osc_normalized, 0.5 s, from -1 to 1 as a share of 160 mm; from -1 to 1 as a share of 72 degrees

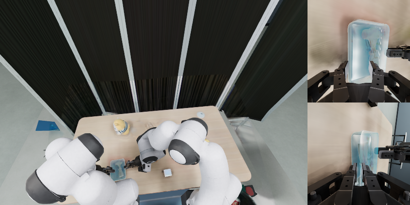R 222 250 33, -16 83 -54, -11 53 84, 9. L 186 362 40, 11 -55 -83, 17 -81 56, 41. Camera -82 46 1112, 65 -1 -76, -2 -100 -1

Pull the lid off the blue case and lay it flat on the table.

[0.001, 0.003, 0.002, -0.023, -0.003, 0.000, 1.00, 0.006, -0.025, -0.005, 0.000, 0.000, 0.000, 0.03]
